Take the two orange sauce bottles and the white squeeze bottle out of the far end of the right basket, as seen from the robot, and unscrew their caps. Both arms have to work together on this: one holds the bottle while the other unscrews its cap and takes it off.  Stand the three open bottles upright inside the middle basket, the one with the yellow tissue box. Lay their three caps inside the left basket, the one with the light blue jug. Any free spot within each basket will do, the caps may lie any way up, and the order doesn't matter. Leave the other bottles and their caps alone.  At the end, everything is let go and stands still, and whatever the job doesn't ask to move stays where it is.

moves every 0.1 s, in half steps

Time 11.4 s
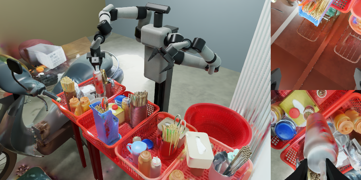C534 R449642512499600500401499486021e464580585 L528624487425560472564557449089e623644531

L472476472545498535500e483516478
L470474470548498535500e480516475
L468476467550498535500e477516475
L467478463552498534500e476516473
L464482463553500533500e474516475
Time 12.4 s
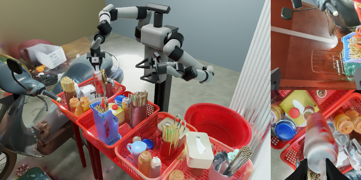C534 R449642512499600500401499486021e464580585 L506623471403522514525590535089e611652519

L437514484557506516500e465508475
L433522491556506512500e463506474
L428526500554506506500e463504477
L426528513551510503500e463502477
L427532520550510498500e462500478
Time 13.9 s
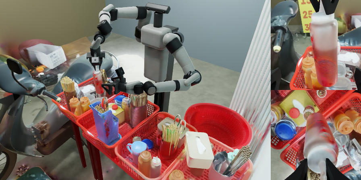C534 R449642512499600500401499486021e464580585 L462655500414507551552507585089e588652507

L484518533510506491500e488494495
L489512523507504493500e490496495
L492506512504502496500e493498498
L496502501e496498498
hold
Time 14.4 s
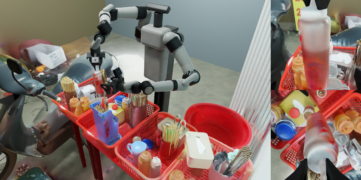C534 R449642512499600500401499486021e464580585 L460657504416508554555501584089e586651506

hold
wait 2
L480506507e484508501
L439516533501498499500e447524507
L405520561e419536514
L416504562e426528513
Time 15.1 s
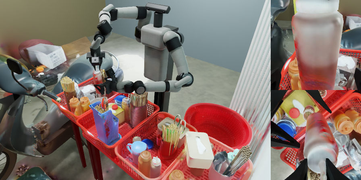C534 R449642512499600500401499486021e464580585 L447661513416508554554498584089e577655507

L459492529e463510506
L492494500
L501504489
L500504492
L500504492
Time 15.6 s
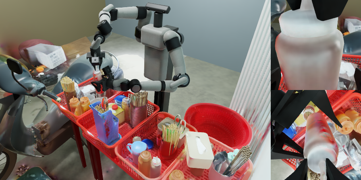C534 R449642512499600500401499486021e464580585 L444660516417507555555499584089e573657508

L500502492
L500500494
hold
hold
L500500500500500500460
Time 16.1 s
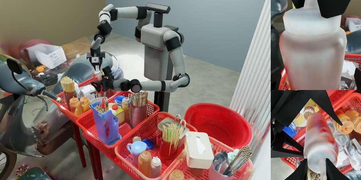C534 R449642512499600500401499486021e464580585 L444660515416508554554499584082e573657508

L501500499500500500460
L500500500500500500460
L500500500500500500460
L501500504500502500460
L501500504500502500460
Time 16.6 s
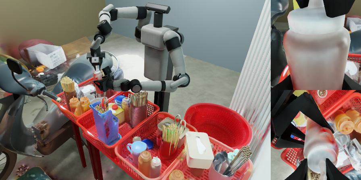C534 R449642512499600500401499486021e464580585 L444660514416508554554499584043e573656508

L500500503500502500460
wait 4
R497500500500500500536
R499500499500500500536
R500502500500500500530
R503502500500498500510
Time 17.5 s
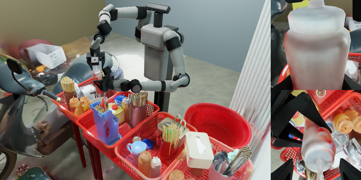C534 R448642512499600500401499486055e464580585 L444660514416508554555499584043e573656508

hold
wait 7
R499502499
R497506497
R495508497
R496510496e513490494
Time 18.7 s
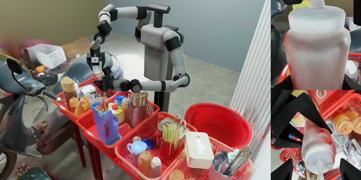C534 R448643512499600500401499486056e464580585 L444660514416508554555499584042e573656508

R496506498e519484494
R500502497
R502498493
R503504497
R501504499500502497460e513490496
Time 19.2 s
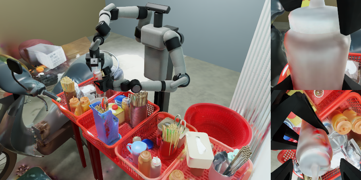C534 R447644512499600500401499486049e465578584 L444660514416508554554499584042e573656508

R503502497500502497460e514488495
R497498497499500501460
R500496497499500501464
R500496497499500501464
R503498497500500500464
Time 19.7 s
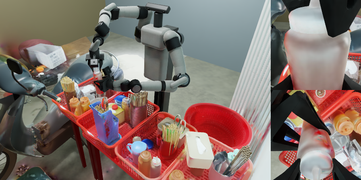C534 R447645512499600500401499487037e466577585 L444660514416508554554500584042e573656508

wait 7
R500500500500452500490
R499500501500404500490
R504494502500386500490
R501494504500388500490
R498496504500388500490
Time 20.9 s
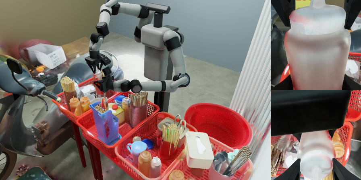C534 R447645511500600499446499416037e466572595 L444660513416509553554500584042e573656508

R498498504500390500490
R498500504500390500490
R501504504501390499490
R501494504501436499490
R497488508504486499490
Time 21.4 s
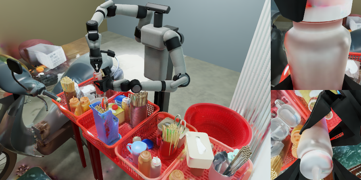C534 R447642512500600499522499403037e461575600 L444660513416509554554500584042e573656508

R508470517
R520454525
R526452538493510501490
R526460544484522503490
R523468544479528503490
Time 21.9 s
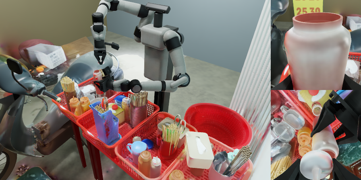C534 R454632519498600493514493401037e465568611 L444660513416509554554500584042e573656508

R521466538477532504490
R521468538477532504490
R525468537477530504490
R524468535477530504490
R522470537477532504490
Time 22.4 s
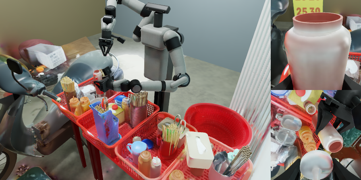C534 R460624527490596474487473405037e474561629 L444660513416509554554500584042e573656508

R523472538479532503490
R525472537479530503490
R525470537477530504490
R523472538477530504490
R521474532479528503490
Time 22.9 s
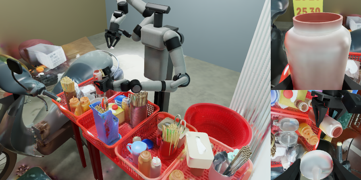C534 R467617536477589460464454419037e483560643 L444660513416509554554500584042e573656508

R518480529483524502490
R514486522487518501490
R510488518490514501490
R505494512496508501490
R504500504
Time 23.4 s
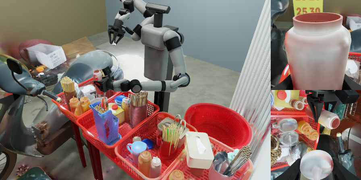C534 R469613540471585455455447428037e487560648 L444660513416509554554500584042e573656508

hold
R501504501
hold
R501504501
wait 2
R495512497501500499490e495500494
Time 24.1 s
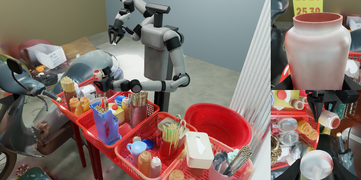C534 R469613540471585455455447428037e486560646 L444660513416509554554500584042e573656508

R485544486506502492490e478496469
R472594474515504484490e456494432
R466646468524506479490e435500397
R475688472530504476490e422516371
R493718480534502475490e419538355
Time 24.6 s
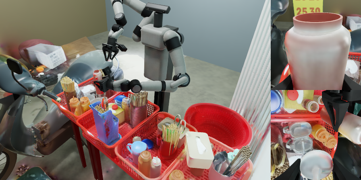C534 R461644534481594471445465424037e474563627 L444660513416509554554500584042e573656508

R512736492535500476490e419566347
R538738504534496478490e430588350
R560728516529492479490e447604365
R575700524525490483490e464608385
R578664524518488487490e481600407
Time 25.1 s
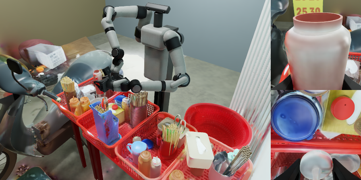C534 R471698537495600495444493418037e460583595 L444660513416509554554500584042e573656508

R568620519512490489490e494582433
R546572512506494492490e498550462
R521528500e501520483
R504506499
hold
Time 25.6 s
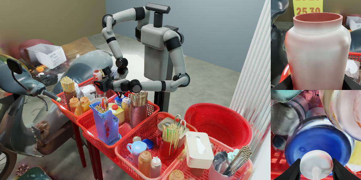C534 R479711539500600500447500415037e459593586 L444660513416509554554500584042e573656508

hold
hold
R499512499
R499520499
R500520500
R507518502
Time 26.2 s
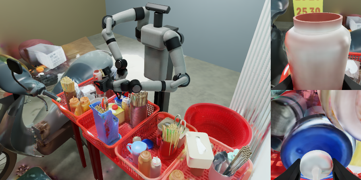C534 R478713539500600499446499416037e459595585 L444660513416509554554500584042e573656508

R503510497500498500516
R499504499500498500516
R500502500500498500515
hold
hold
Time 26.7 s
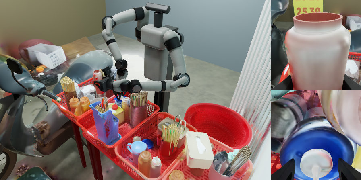C534 R478714539500600500446499416052e459596585 L444660513416509554554500584042e573656508

hold
hold
hold
hold
R500488500
R501474499
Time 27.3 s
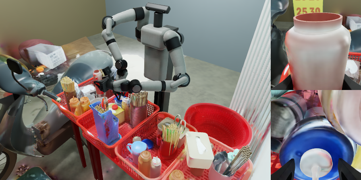C534 R478713539499600500447499415052e459594586 L444660513416509554554500584042e573656508

R501446499
R500428500
R495404497
R494392500
R495384497497506500500
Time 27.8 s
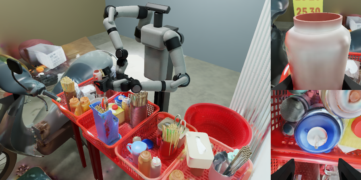C534 R479693539501600500448500415052e463579594 L444660513416509554554500584042e573656508

R496384498496508498500
R490388501488514492500
R487388501482522486500
R457402503480526483507
R433412503478524482507
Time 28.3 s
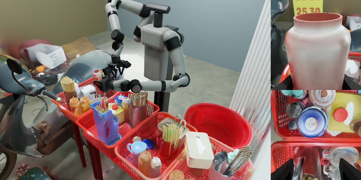C534 R474667539510599487436497423056e468567614 L444660513416509554554500584042e573656508

R416424505480526483500
R406430501478526485500
R416428481480524483500
R422426467480524483500
R442430444478524482500
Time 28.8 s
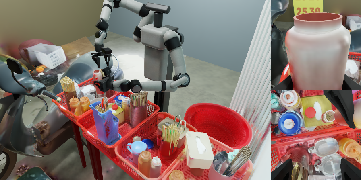C534 R453648534518592466420494440058e468567628 L444660513416509554554500584042e573656508

R457440434481524479500
R467446430484520482500
R477452432485518484500
R487468450491514487500
R488478463493512490500
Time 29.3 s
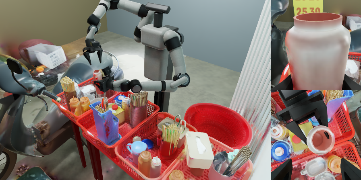C534 R445635518524584451412498453058e465569622 L444660513416509554554500584042e573656508

R494490481497508494500
R499498496
hold
hold
R506518486e494506487
R518554463e482520459
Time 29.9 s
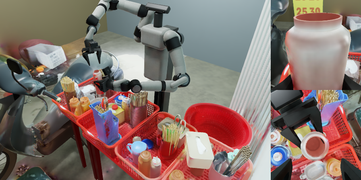C534 R445637515523583449410498456058e463570619 L444660513416509554554500584042e573656508

R527566455e479526452
R521540473e487516471
R508506491
R496490496
R497492497
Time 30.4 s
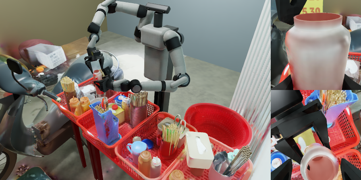C534 R448645511525584451411500455058e461573613 L444660513416509554554500584042e573656508

R497492497
R499494499
R499494499
R499496499
hold
R501498499500500500460
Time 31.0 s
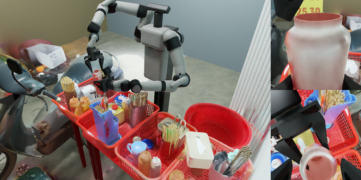C534 R448644510525583450411500455051e461573613 L444660513416509554554500584042e573656508

R500500500500500500460
R500500500500500500460
R503500500500498500469
R503500500500498500469
R503500500500498500469
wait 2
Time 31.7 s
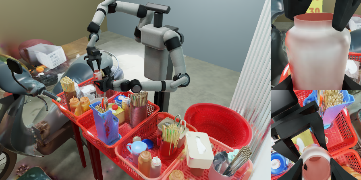C534 R448644510524583450410499456032e461573613 L444660514416509554554500584042e573656508

hold
hold
L500500500500500500540
L500500500500500500540
L500500500500500500540
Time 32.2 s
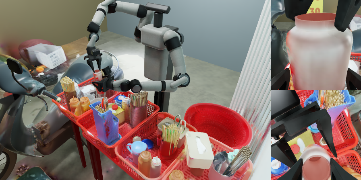C534 R448644510525583450411499455032e461573613 L444660514416509554554500584074e573656508

L500500500500500500523
L500500500500500500508
hold
hold
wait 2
L512492495
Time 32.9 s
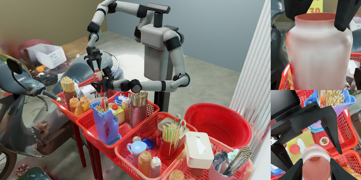C534 R448644510525583450411499455032e461573613 L444660514416509554554500584088e574655507

L523484490
L541470480
L553464472
L569454473
L582448478
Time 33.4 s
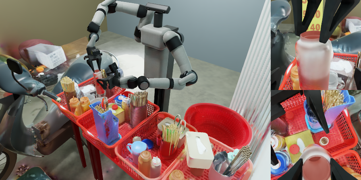C534 R448644510525583450411499455032e461573613 L456650508416507553554500584088e584649505

L583450482489506491500
L577458487478512485500
L573456488474516483500
L572446487471516483500
L572450487471516480500
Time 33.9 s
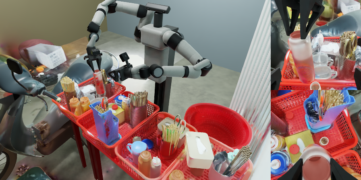C534 R448644510525583450411499455032e461573613 L475638504424528559563508578088e599628502

L573452488471516480500
L572452487473516481500
L571452490473518481500
L573450488473518481460e530380530
L573448488471516483460e526376541
